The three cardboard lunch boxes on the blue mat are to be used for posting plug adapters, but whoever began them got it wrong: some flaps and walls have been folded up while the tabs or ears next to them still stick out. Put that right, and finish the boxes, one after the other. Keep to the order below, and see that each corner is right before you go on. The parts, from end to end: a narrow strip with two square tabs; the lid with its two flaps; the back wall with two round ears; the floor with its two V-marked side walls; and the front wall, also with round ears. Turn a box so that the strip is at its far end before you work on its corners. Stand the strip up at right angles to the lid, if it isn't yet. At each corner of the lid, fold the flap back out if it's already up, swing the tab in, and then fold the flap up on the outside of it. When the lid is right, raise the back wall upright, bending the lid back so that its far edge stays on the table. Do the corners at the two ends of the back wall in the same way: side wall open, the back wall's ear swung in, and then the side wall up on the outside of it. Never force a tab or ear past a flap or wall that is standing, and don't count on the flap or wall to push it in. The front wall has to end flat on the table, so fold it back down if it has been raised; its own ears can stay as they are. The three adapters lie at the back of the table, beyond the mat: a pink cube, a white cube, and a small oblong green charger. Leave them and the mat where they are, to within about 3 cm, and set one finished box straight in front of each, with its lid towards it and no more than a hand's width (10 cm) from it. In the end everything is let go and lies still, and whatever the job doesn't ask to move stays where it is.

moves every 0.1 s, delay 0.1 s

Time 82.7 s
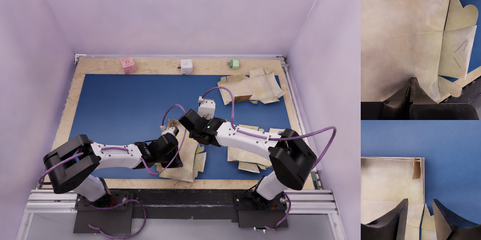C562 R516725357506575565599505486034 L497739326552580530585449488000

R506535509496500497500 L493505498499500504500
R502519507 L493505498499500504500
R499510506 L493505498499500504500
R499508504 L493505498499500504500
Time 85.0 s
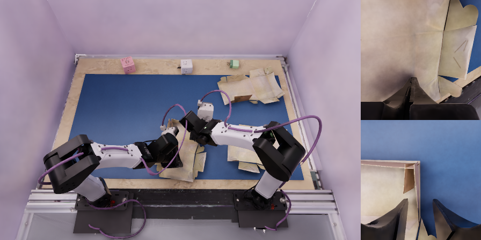C562 R517736360508578562599501486034 L497739326552580530585449488000

L493505498499500504500
R500499500501500500467 L493505498499500504500
R500500500501500500467 L493505498499500504500
R500500500501500500479 L493505498499500504500
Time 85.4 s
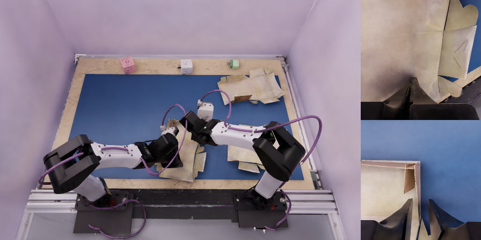C562 R517735360508578562599501486021 L497739326552580530585449488000

L493506498499500504500
L493505498499500504500
L493505498499500504500
R503502495492499499499 L493505498499500504500
R506505490483498498499 L493505498499500504500
R505501487476499500499 L493506498499500504500
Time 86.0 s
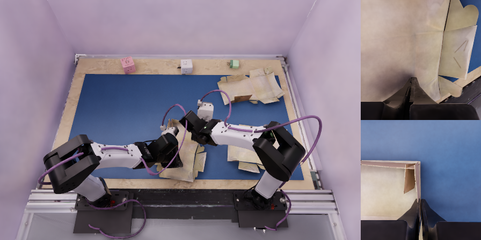C562 R517735360508579561599501486002 L497739326552580530585449488000

R504499485472499502499 L493505498499500504500
R503497481472500503499 L493505498499500504500
R501496478472500504499 L493505498499500504500
R499496474473500504499 L493505498499500504500
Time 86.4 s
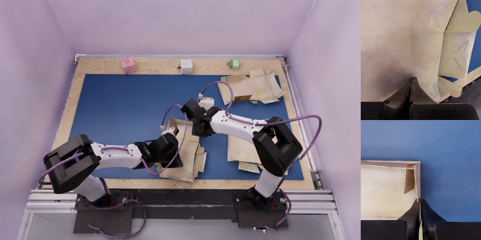C562 R518733360507589545599500485002 L497739326552580530585449488000

R498496472473500505499 L493506498499500504500
R496497469474501505499 L493506498499500504500
R495497468475501505499 L493505498499500504500
R493498465477501505499 L493505498499500504500
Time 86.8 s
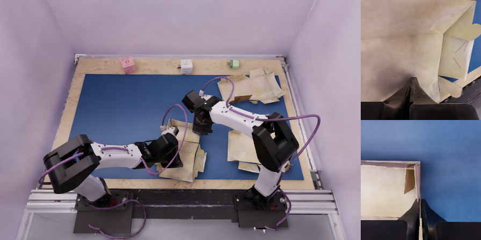C562 R517730357504596529599500484001 L497739326552580530585449488000

R490499462478501505499 L493505498499500504500
R490498461480501505499 L493505498499500504500
R491498461482501505499 L493505498499500504500
R494499461485501504499 L493505498499500504500
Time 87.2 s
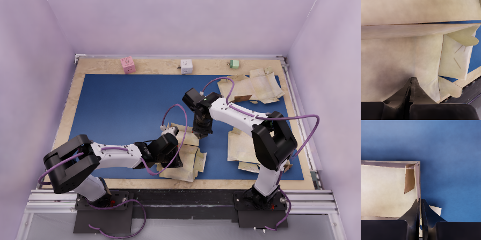C562 R517729352502599517599501484001 L497739326552580530585449488000

R496500461488501503499 L493505498499500504500
R496500468492501502499 L493505498499500504500
R496500475495501503499 L493505498499500504500
R496501484495499502499 L493505498499500504500
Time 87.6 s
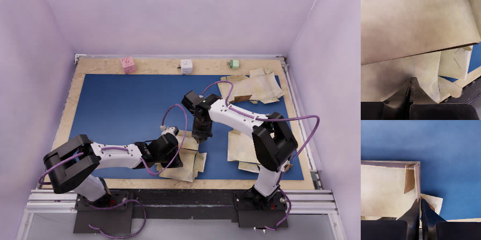C562 R516729348501599513599501484001 L497739326552580530585449488000

R497502490493498502499 L493505498499500504500
R499503497492499501499 L493506498499500504500
R501503504491500501499 L493505498499500504500
R500503502491500502499 L493505498499500504500
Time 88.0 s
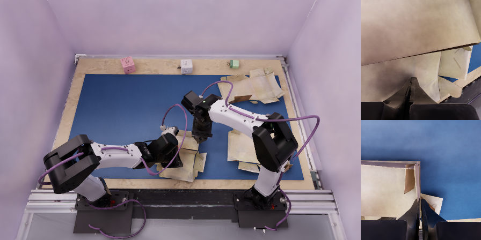C562 R516729348501599513599501484002 L497739326552580530585449488000

R500502500493500502499 L493505498499500504500
R498500497496500502499 L493505498499500504500
R497499495498500502499 L493505498499500504500
R497499495 L493505498499500504500
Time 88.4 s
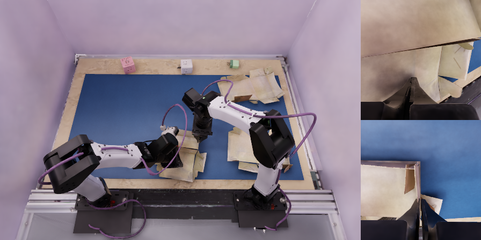C562 R516729349500600508599501484002 L497739326552580530585449488000

R497499495 L493505498499500504500
R498499496 L493505498499500504500
R498499496 L493505498499500504500
R498499496 L493505498499500504500
R498499496 L493505498499500504500
R498499496 L493505498499500504500
R499499496 L493505498499500504500
R499499496 L493505498499500504500
R499499497 L493505498499500504500
R499499497 L493505498499500504500
R499499497 L493505498499500504500
R499499498 L493505498499500504500
R499499498 L493505498499500504500
